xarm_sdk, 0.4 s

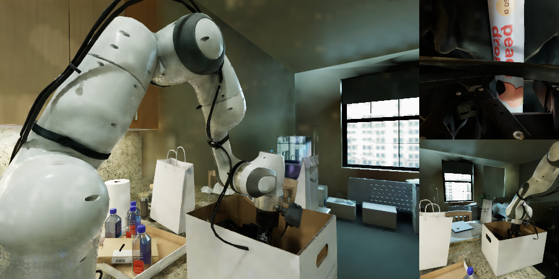R 558 -83 122, 2 8 -100, -98 -18 -4, 55. Camera -101 -350 510, 81 59 0, 59 -81 -1
arm.set_servo_cartesian([557.9, -83.1, 121.9, -177.9, 4.3, -79.7])
arm.set_gripper_position(529)

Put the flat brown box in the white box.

arm.set_servo_cartesian([559.7, -82.6, 163.0, -177.7, 4.1, -79.9])
arm.set_gripper_position(534)
